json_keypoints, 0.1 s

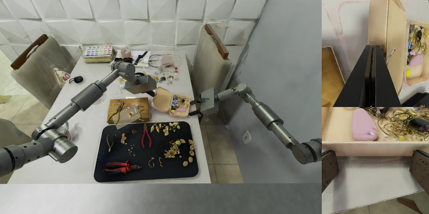R 658 -184 -15, 14 69 -71, 98 -20 0, 78. L 711 52 58, 26 -48 -84, -17 -88 45, 0. Base. Head 0 52. Camera 85 1 720, 62 0 -78, 0 -100 -1
{"right": {"points": [641.2, -267.0, 69.5, 609.7, -174.2, -15.2, 705.5, -193.5, -15.7]}, "left": {"points": [679.7, 109.8, 158.4, 709.0, 43.7, 62.0, 712.3, 61.3, 53.1]}, "base": [0.0, 0.0, 0.000], "head": [0.000, 0.899]}

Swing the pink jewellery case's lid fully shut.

{"right": {"points": [642.6, -262.3, 69.4, 611.2, -169.4, -15.3, 706.8, -188.8, -15.7]}, "left": {"points": [681.8, 115.0, 167.4, 709.1, 38.1, 78.9, 712.3, 54.5, 67.9]}}
